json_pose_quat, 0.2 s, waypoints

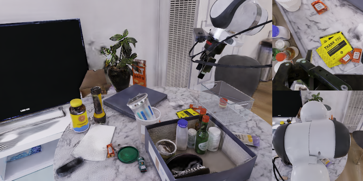R 622 -136 281, 31 15 -94, 56 -83 5, 87. Camera 261 595 596, 65 -61 -45, -70 -72 -3
{"arm": {"position": [0.622, -0.136, 0.281], "rotation": [0.028, -0.940, -0.294, -0.173], "gripper": 0.087}}

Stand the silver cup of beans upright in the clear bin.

{"arm": {"position": [0.629, -0.051, 0.288], "rotation": [0.034, -0.951, -0.220, -0.213]}}
